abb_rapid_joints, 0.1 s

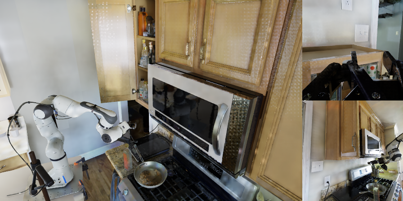R joints -5 -9 -20 -133 90 114 -123, 588 -47 434, 69 69 -20, -71 71 -1, 47. Camera 268 -1373 1243, 31 86 -41, 94 -35 -1
MoveAbsJ [-4.8,-9.3,-20.4,-132.9,89.5,114.4,-123.3], vmax, fine, tool0;
g_MoveTo 47.2;

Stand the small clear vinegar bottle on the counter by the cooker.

MoveAbsJ [-2.8,-12.2,-15.8,-126.8,83.7,121.1,-110.7], vmax, fine, tool0;
g_MoveTo 46.8;
